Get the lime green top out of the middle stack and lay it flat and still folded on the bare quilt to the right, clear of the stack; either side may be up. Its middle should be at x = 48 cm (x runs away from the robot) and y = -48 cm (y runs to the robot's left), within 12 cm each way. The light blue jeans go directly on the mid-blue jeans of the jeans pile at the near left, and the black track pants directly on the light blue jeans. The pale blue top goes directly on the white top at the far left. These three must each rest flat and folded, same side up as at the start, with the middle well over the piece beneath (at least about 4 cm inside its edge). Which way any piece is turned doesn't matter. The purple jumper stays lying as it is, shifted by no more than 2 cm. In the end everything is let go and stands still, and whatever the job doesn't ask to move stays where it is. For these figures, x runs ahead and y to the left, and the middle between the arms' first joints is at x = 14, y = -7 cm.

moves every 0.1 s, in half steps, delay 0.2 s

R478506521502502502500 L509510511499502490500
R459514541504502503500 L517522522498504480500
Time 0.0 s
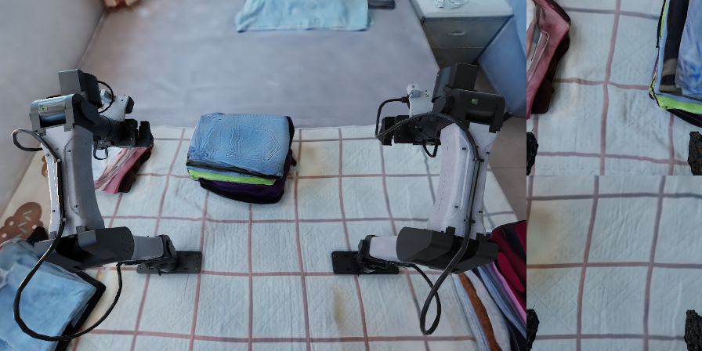C562 R585641352500589546600501499094 L405641351499589545600499502094

R443520560507504505500 L526532533494506470500
R466520549504508503500 L522526530497506474500
R468516548506512503492 L526522529499506472500
R460514549508514503492 L530518529502506468500
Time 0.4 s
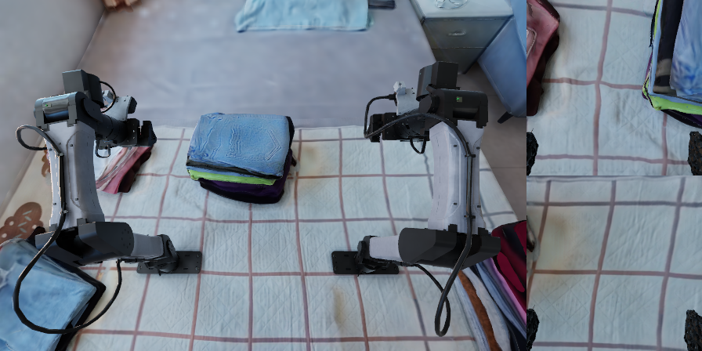C562 R577643357495588547600504502094 L406645354506591542600493501094

R440518556510512503500 L534522534499506464500
R459516545508512503500 L528518527500504470500
R461514541508514503500 L528516527500504468500
R455512542511516505500 L530514527500504466500
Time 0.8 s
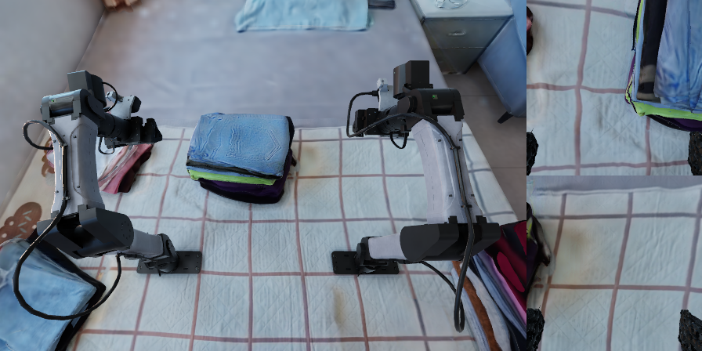C562 R567645363493587549600507502087 L409648358517590540598481499094

R435516544511514507500 L532518530499504462500
R454514536509512505500 L527516525500504468500
R456514534509514505493 L527514523500504466500
R450512533511514507493 L527510523501502464500
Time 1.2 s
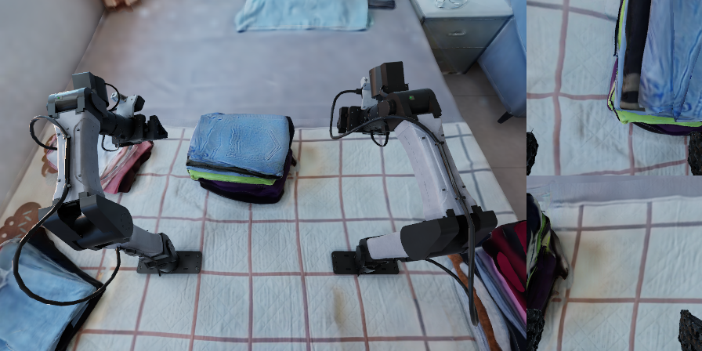C562 R558648368491585552599511500087 L412652361529588539595469498094

R428514533511512509500 L530512527499504460500
R449512529509512505500 L525510521500502468500
R451512526509514507500 L525508521500502466500
R446512523511514509500 L525506521501502464500
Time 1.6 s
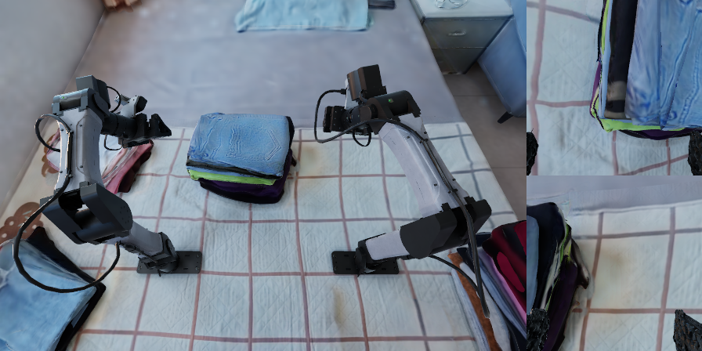C562 R547650371488583554599515499081 L414655365540583538590457498094

R426516519511512511500 L525508523499502458500
R446512519509510507500 L522508517500502466500
R448512517509512509492 L522504517499502464500
R443510513509514511492 L522500517501502462500
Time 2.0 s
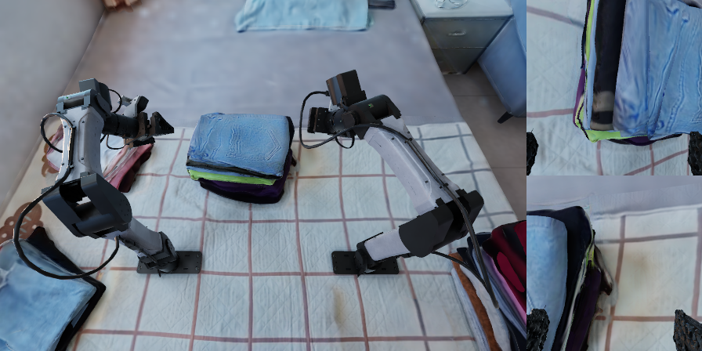C562 R536652372484581557598520498081 L416657368551578537584446498094

R427514509510512513500 L521502522501500458500
R443510509509510509500 L518502516499500464500
R449516510507512509500 L520500516499500462500
R447520509507514509500 L518496518501500460500
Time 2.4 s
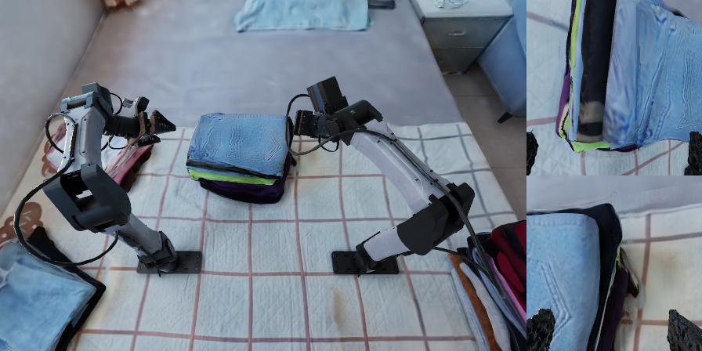C562 R525654371480579558596526498073 L418659371560571537576436499094

R436526506507512509500 L516498518500500456500
R451540510500510504500 L514500518500498454500
R476544519498512498500 L512496517500498456500
R495542523497512492500 L512492515501498458500
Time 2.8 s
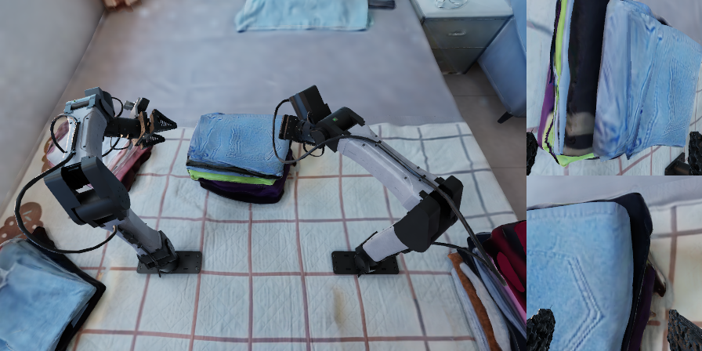C562 R515658370477577559595531497073 L419661373569562537567426499094

R501536520497510492500 L510488513501498462500
R502522516501508494500 L509488509500498468500
R503510512503506496500 L507490511501498464500
R503502512505506495500 L503492512501498458500
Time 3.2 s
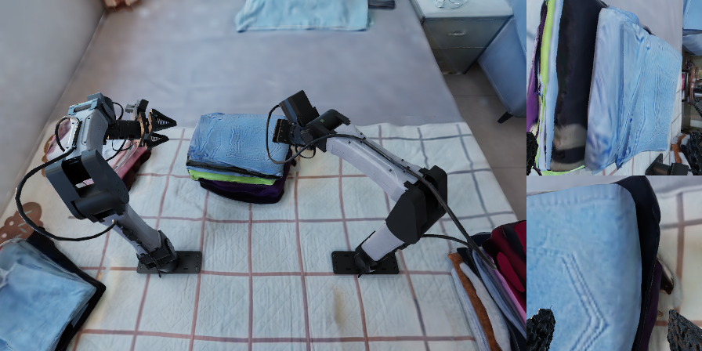C562 R512665372479580556595529494073 L419662376577551539555417500094

R505502509503506496500 L502494514500496456500
R505504509503506496500 L498494514500496454500
R505504509503506496500 L498488512502496453500
R503502508504506498500 L496484515504494453500
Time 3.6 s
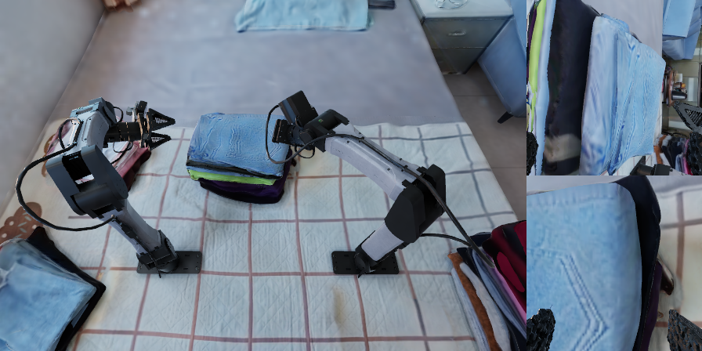C562 R512665372480580556595529493073 L419663378582542540545411500094

R501500506 L497486510503496459500
L501484506502498469500
L500482504501498478500
L500482500502498482500
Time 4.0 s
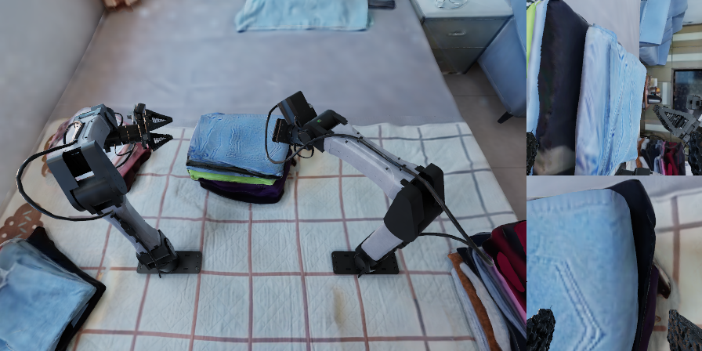C562 R513665373482580558596528491073 L418664380586530542533405500094

L500484500500498482500
L502484498500500484500
L502488498498500486500
L502492498499500490500
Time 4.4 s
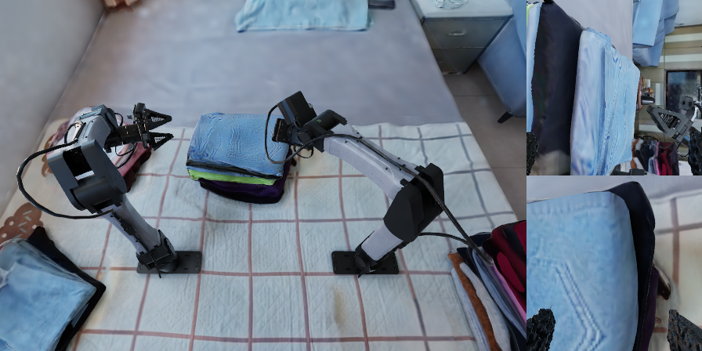C562 R513665373483579558596528491073 L418663381586526543529404499094

L501496496497500492500
L501498496
L501500496
hold
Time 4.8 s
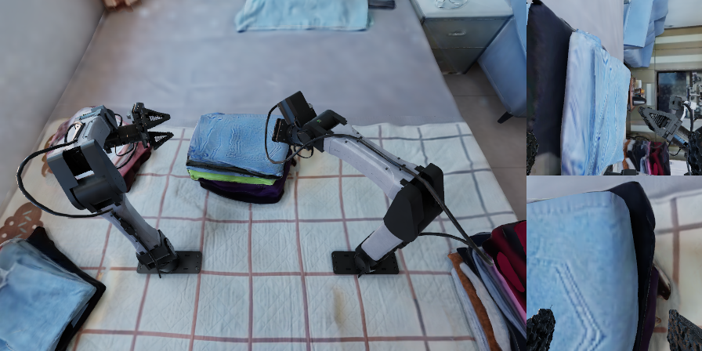C562 R513665373482579558596528491073 L418661381587521544524403498094

hold
hold
hold
hold
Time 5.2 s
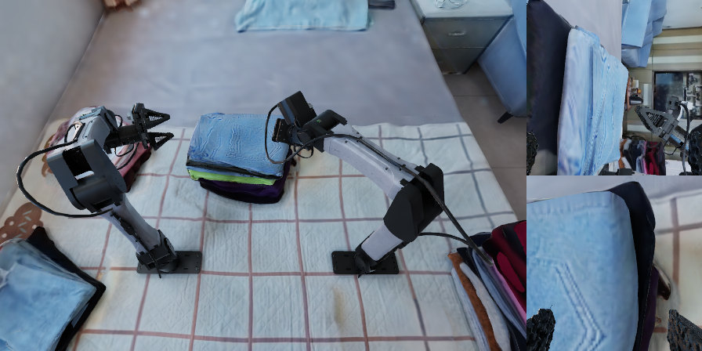C562 R513665373482579558596528491073 L419661380588521543523403500094

R501504494
R500506488500502500500
R502506486
R502504488
R505500491504506501500
R507494495504506501500
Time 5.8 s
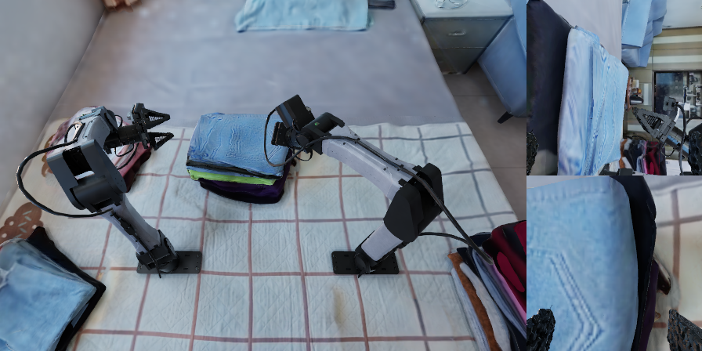C562 R512668371483581557596527491073 L419661380588521543523403500094

R508492497506504501500
R508492501506504503500
R508494501506504503500
R506494499506502503500
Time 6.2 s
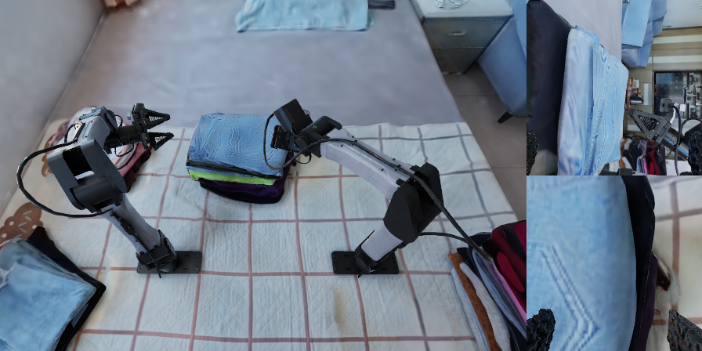C562 R512671370484581556596526490073 L419661380588521543523403500094

R506492501506502503500
R506490501506502503500
R504490501506502503500
R504492501506502503500
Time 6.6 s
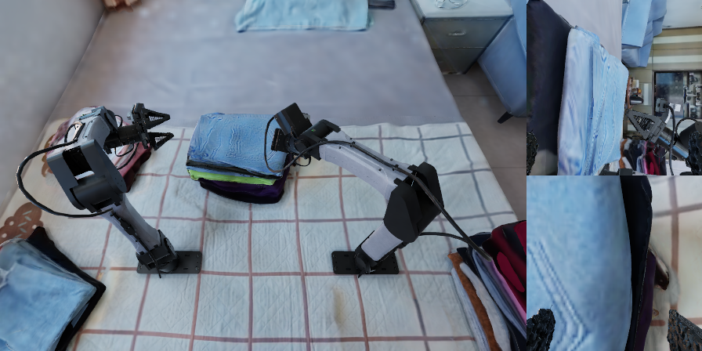C562 R513674370484581556596526489073 L419661380588521543523403500094

R506492501506502503500
R500500500500500500500
R500500500
hold
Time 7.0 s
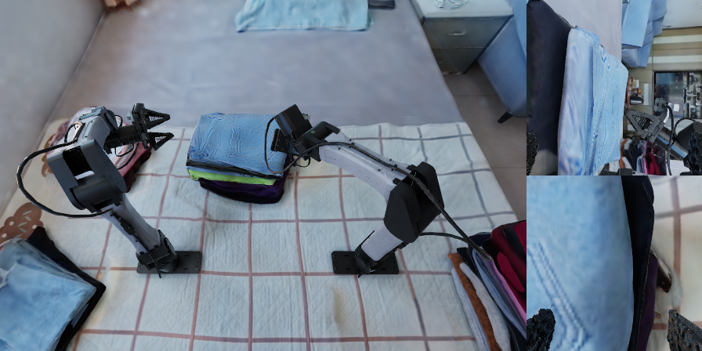C562 R512674371484581557596527490073 L419661380588521543523403500094

hold
R484498502 L506526499
R470498502 L510548499
R456498503 L518564496
R452498502 L518562502
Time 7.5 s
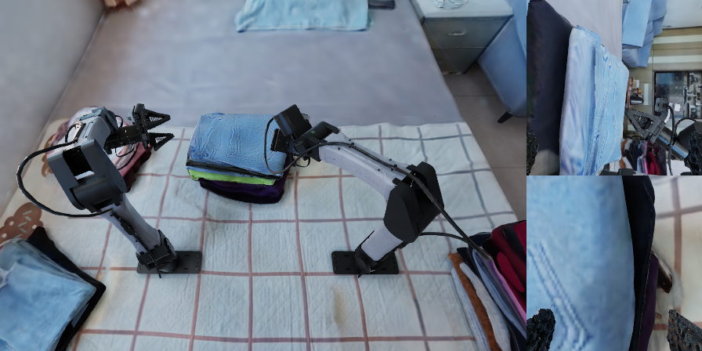C562 R511674371484580557596527490073 L419663380588521543523403500094

R454500500 L523540505507500505500
R458500499 L530520510509500505500
R445500499 L522500511511500507500
R434500500499498506500 L511482511513500506500
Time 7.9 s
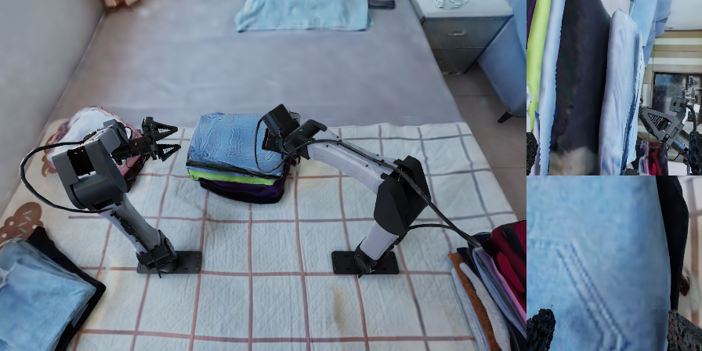C562 R506674372486580558596525489073 L422675378588521543521402505094

R421502500497494510500 L501468512515500506500
R411502497498492514500 L501466508515500506500
R405502496496492515500 L503468506513500506500
R403502494496490515500 L503468506513500506500
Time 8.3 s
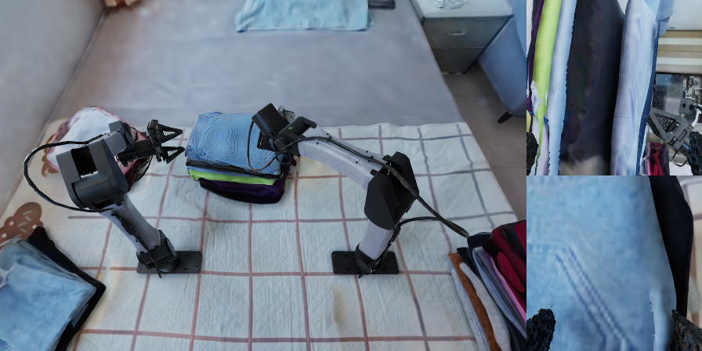C562 R503674374492580559597520486073 L424678378588522542521402506094

R406502494496490515500 L502472504511500505500
R414502491496490517500 L502482502506500503500
R422502488494490517500 L502496502
R434502486494490515500
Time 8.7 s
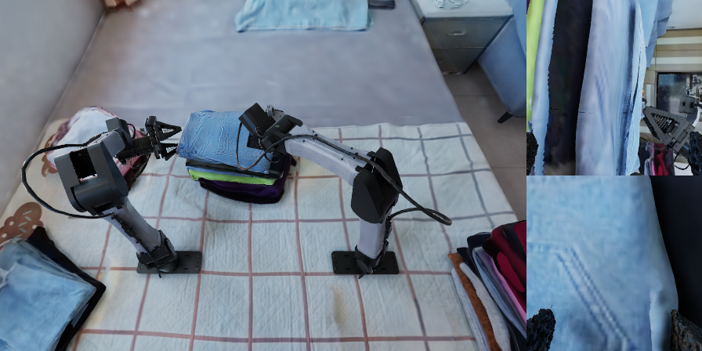C562 R495674375493580560597520486073 L424674379587522544523403501094

R434502486494490515500
R432502486494490517500
R428502487494488517500
R426502487494488517500
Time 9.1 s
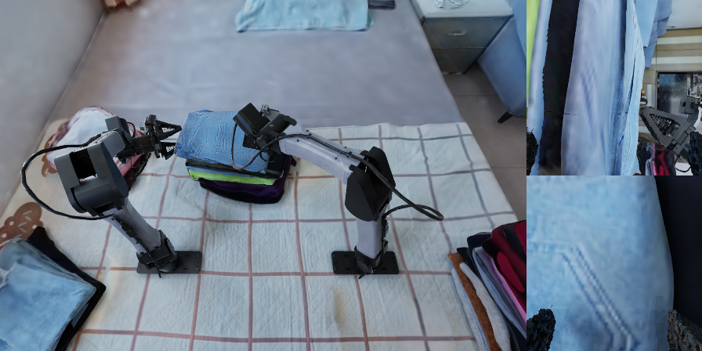C562 R492674375494580560597519485073 L424674379587522544524403500094

R420502488496488519500
R424502485496488519500
R432502484494488519500
R435504484494488519500
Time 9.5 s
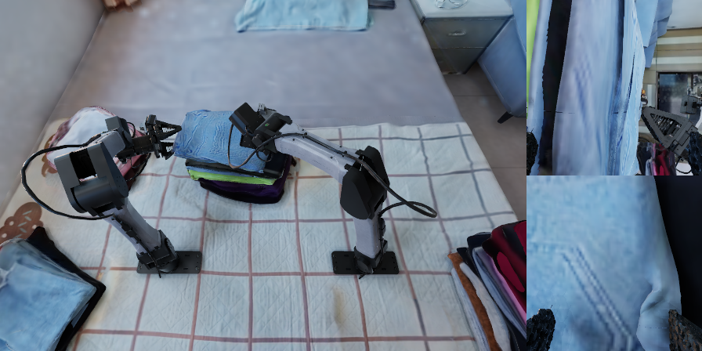C562 R490674376495580560597518484073 L424674379587522544524403501094

R437502484494488519500
R437502484494486519500
R437502484494486519500 L500502498500500498460
R437502484494486519500 L500500498500500498460
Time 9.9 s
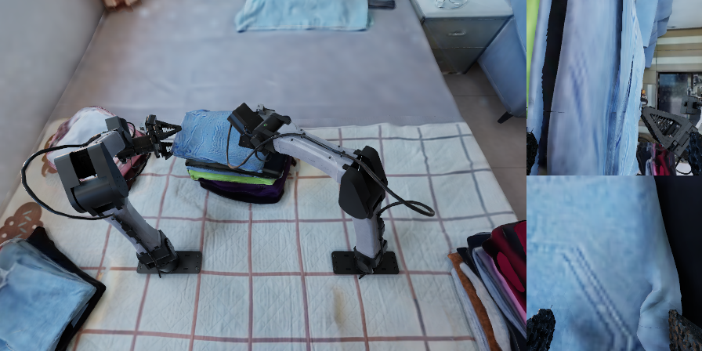C562 R490674376495580560597518484073 L424674379587522544524403501094

R437502484494486519500 L500500500500500500460
R437502484494486519500 L500498500500500500460
R437502484494486519500 L500496500502500498460
R437502484494486519500 L500494500502500498473
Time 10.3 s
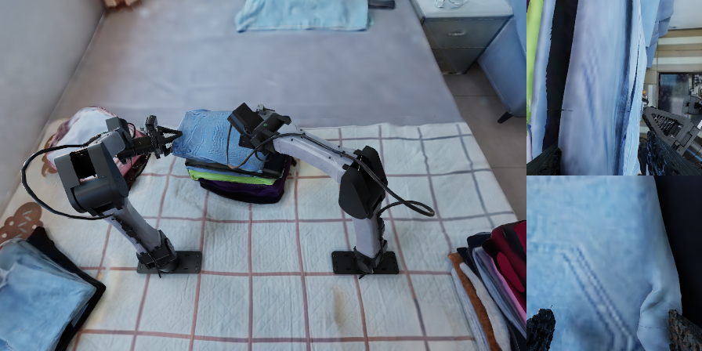C562 R490674376495580560597518484073 L424674379587522544524403501036

R437502484494486519500 L500498500502500498475
R437502484494486519500 L500498500500500498475
R437502484494486519500 L500498500500500498476
R437502484494486519500 L500496500
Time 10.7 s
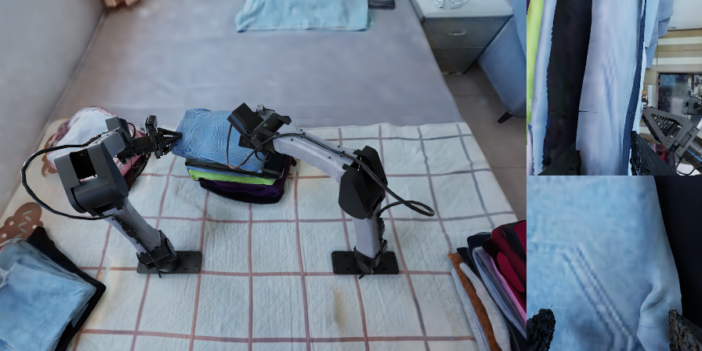C562 R490674376495580560597518484073 L424674379587522544524403501026

R437502484494486519500
R437502484494486519500
R437502484494486519500
R437502484494486519500
R437502484494486519500
R437502484494486519500
R437502484494486519500
R437502484494486519500
R437502484494486519500
R437502484494486519500
R437502484494486519500
R460478483494486519500 L504464500
R481454480494486519500 L506430499502502498490
R511452476494486519500 L508406501501502496490
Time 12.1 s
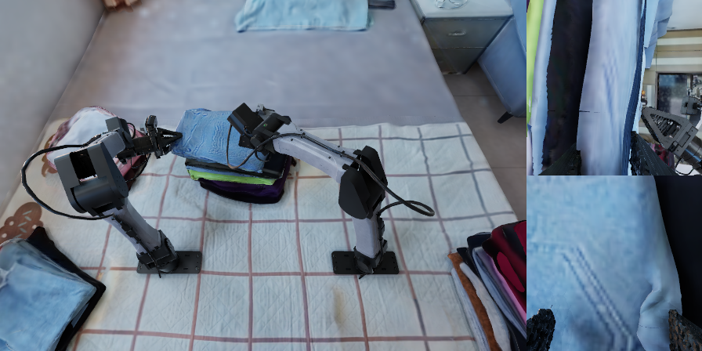C562 R490674376495580560597518484073 L424674379587522544524403501026

R539452475494486519500 L512390500
R567452475496488515500 L516390498499500492490
R561454486499492510500 L514412496497500492490
R568458496503494508500 L516406496497500490490
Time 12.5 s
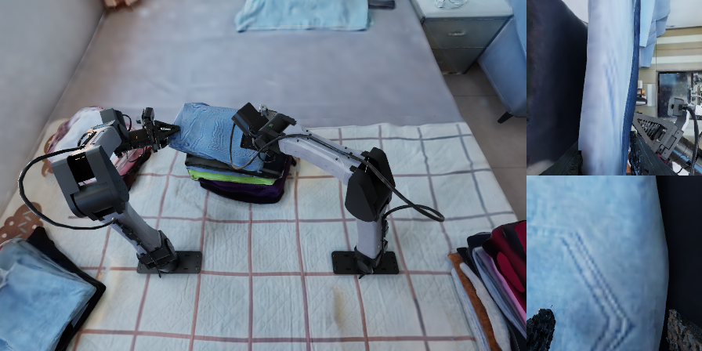C562 R492673372489582557597522487073 L425664380587522544525403499025

R569466491503492508500 L518398498499500490490
R585470485503492506500 L522382497499500488490
R568462494505492507500 L520390496503500490490
R566458494507492507500 L513384492502498488490
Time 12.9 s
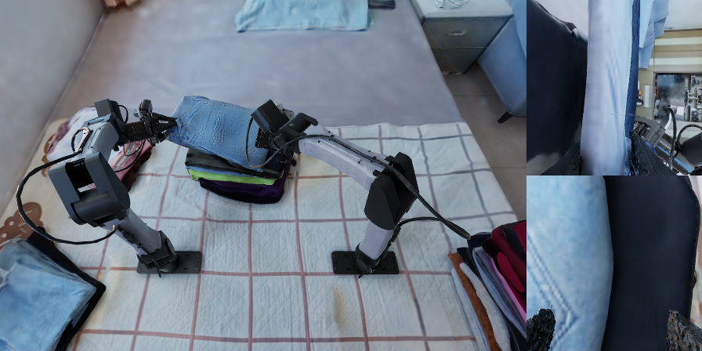C562 R505672371488583555596523486073 L427654379587522544524403502024

R565462492507490507500 L505380491504494487490
R581470488505492505500 L501366494507492489490
R567468492505492505500 L501374496511494491490
R533468494505490505500 L489368491515492492490
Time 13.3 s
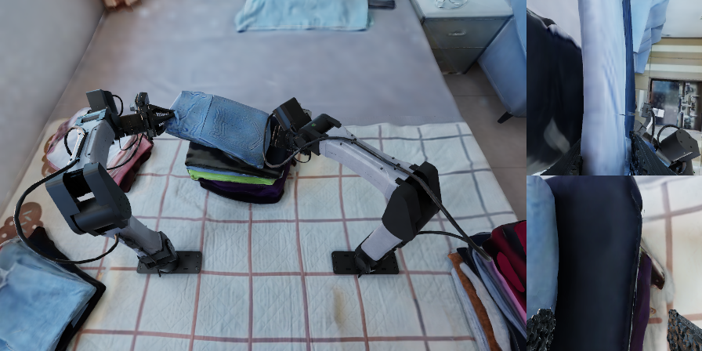C562 R515670370488582556596524486073 L428646378586523547521403508024

R507472493505490505500 L478368485517486492490
R499480492502490504500 L469366480517484492490
R499480494504492503500 L450368472521478493490
R501480494504492503500 L439376467524474497490
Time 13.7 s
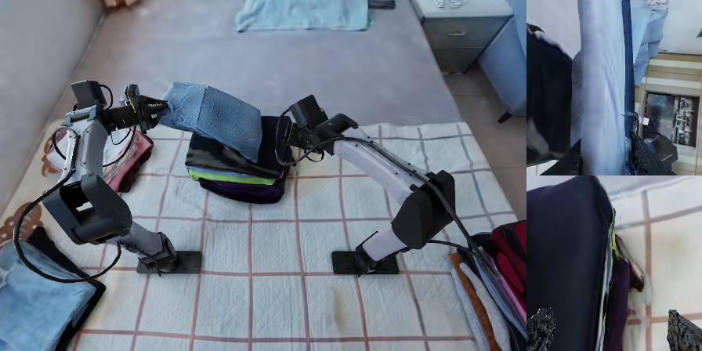C562 R522668371487582556596525486073 L426636378581524554519403513024

R501480494504494503500 L442392469524476499490
R501482494502494504500 L437404466522474501490
R500484496502496504500 L437412464520472501490
R500492498 L443420467520474501490
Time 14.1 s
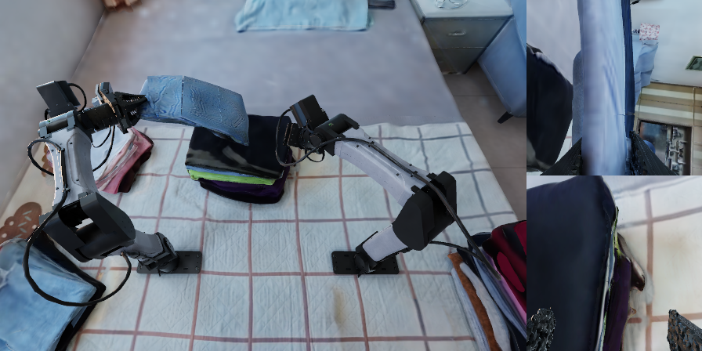C562 R522667370485581556596526488073 L415626374570522568516402516024

L441426461519470504490
L440434457519470506490
L449442462517474504490
L445446461517470506490
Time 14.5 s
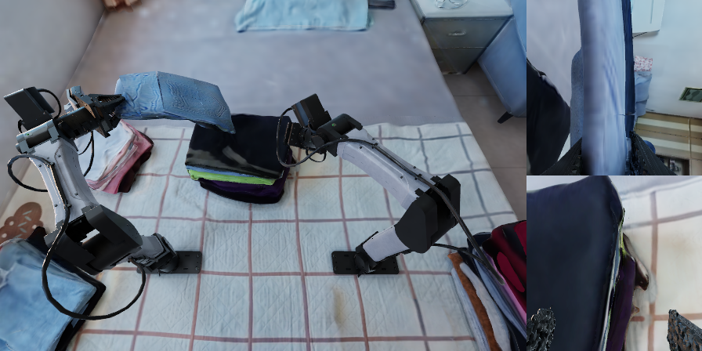C562 R521665369483581557596527490073 L404621369556521580513402517024

L442448457517468506490
L451450464517474508490
L447444460518470512490
L444442457518466514490
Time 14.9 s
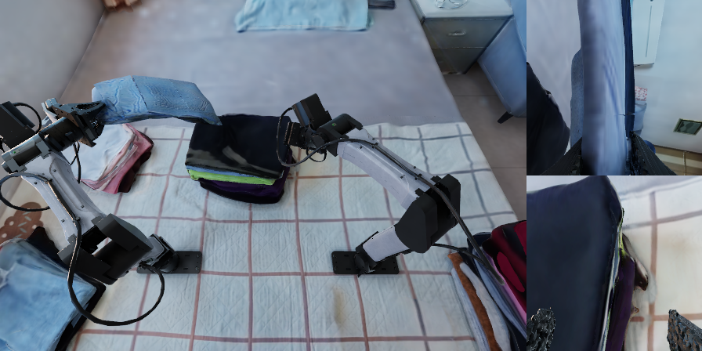C562 R522665370483581557596527490073 L394619362539521589507402520024

L455446461518472514490
L450446456516468516490
L448446452516466516490
L455450459514472516490
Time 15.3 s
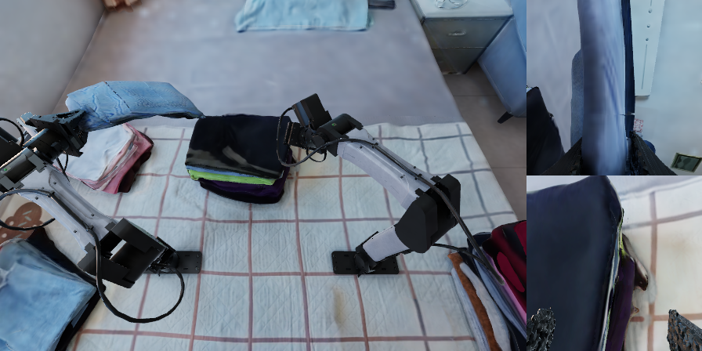C562 R522665370483581557596527490073 L385617355522522595504402521024

L452450454512466517490
L449452450512464517490
L460454457512470515490
L456456451510466517490
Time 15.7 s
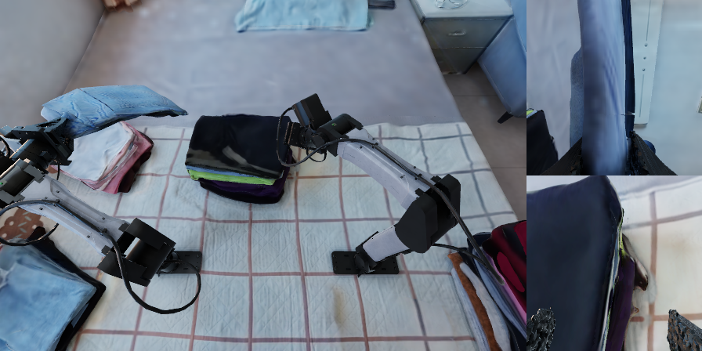C562 R522665370483581557596527490073 L377616347504521598501402521024

L453456447510462517490
L462458454510470515490
L457458447508464517490
L454458441508462519490
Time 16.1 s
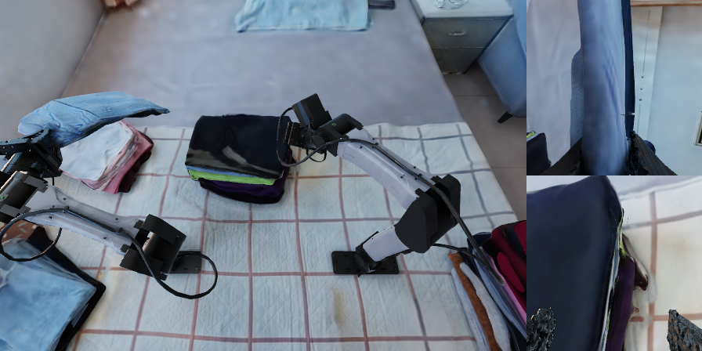C562 R522665370483581557596527490073 L370616338485522596496402521024

L462460452508468519490
L459460445506464519490
L456460441505462522490
L463458448505468522490
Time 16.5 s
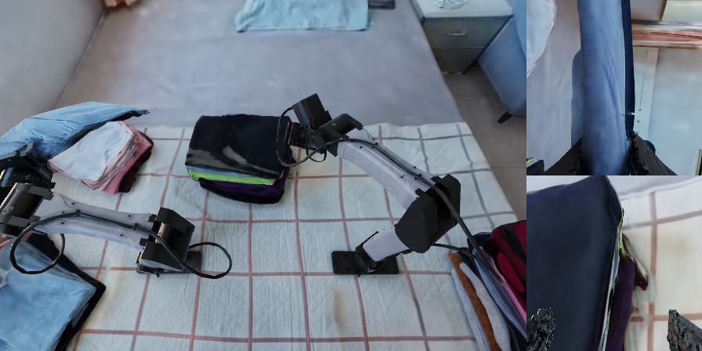C562 R522665370483581557596527490073 L363617329465523591491403521024

L462458440503462524490
L462462434503460524490
L467460446503468524490
R494506513503498506500 L464460438501464526490
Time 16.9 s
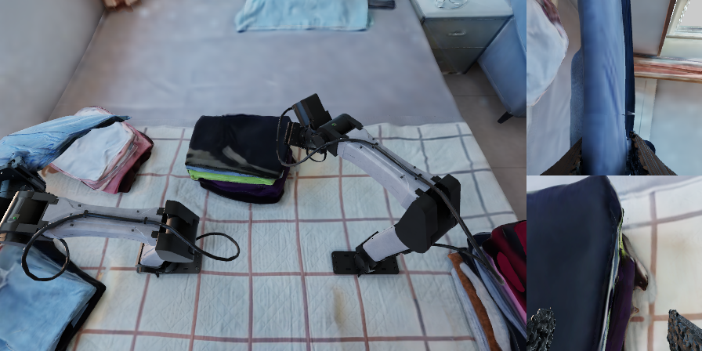C562 R522665370483581557596527490073 L358619319448524582486403519024

R485512524505496511500 L463458430500462528490
R483512526506496513500 L468456439501466528490
R476522531506492517500 L467452432498462531490
R470528536506488519500 L467450428496460533490
